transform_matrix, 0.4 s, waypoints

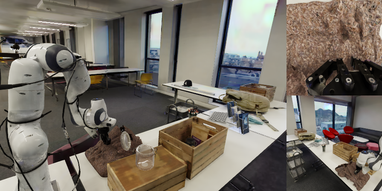R 409 188 83, 15 -1 -99, -1 100 -1, 24. Camera 22 -729 705, 57 78 -26, 81 -59 3
matrix: -0.988 -0.009 0.152 0.409 -0.010 1.000 -0.009 0.188 -0.151 -0.010 -0.988 0.083; gripper: 0.024

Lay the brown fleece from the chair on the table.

matrix: -0.988 0.012 0.156 0.408 0.011 1.000 -0.006 0.184 -0.156 -0.004 -0.988 0.076; gripper: 0.000
